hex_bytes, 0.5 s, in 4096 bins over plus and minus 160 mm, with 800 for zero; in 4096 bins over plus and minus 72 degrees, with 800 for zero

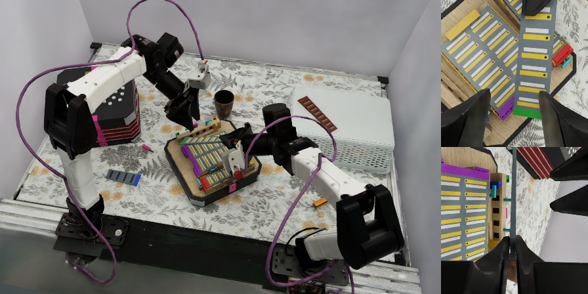R 13 796 579, -89 39 22, -25 -85 46, 4. L -65 776 630, 72 61 -33, -27 -20 -94, 42. Camera 988, 1 82 57, 100 -1 0

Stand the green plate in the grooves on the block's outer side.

6AC9866647477BBB53FFFA1380B7A697D834876ABA
